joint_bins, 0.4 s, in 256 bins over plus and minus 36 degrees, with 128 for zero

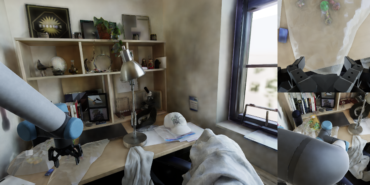R joints -180 -83 132 -139 -90 -24, 407 132 70, 0 0 -100, 40 -91 0, 85. Camera -58 -381 518, 95 26 -19, 26 -96 -6

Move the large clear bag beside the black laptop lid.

125 128 128 127 128 120 255
